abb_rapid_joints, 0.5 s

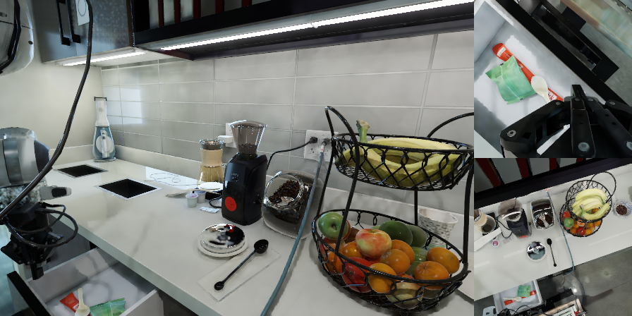R joints 7 8 33 -167 -34 158 35, 189 178 -7, -8 -23 -97, -62 77 -14, 0. Camera 13 -479 402, 84 49 -22, 51 -86 3
MoveAbsJ [6.6,7.9,33.1,-166.7,-33.5,158.1,34.6], vmax, fine, tool0;
g_MoveTo 0.0;

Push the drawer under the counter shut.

MoveAbsJ [15.3,15.5,37.8,-158.1,-23.5,149.2,53.2], vmax, fine, tool0;
g_MoveTo 0.4;
